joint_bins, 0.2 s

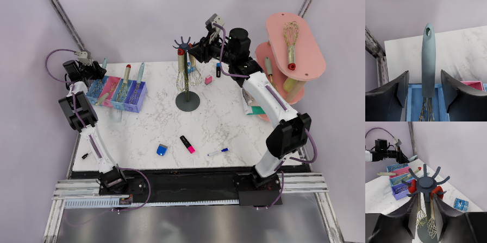R joints 22 96 96 -3 -30 -1, 439 -31 409, 60 80 -3, 80 -60 -2, 25. L joints 25 142 112 7 39 9, 634 485 107, 91 -27 -31, -25 -96 11, 54. Camera -182 3 956, 48 2 -88, -2 -100 -3

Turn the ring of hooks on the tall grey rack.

128 128 127 130 128 129 5 128 133 133 125 129 129 163
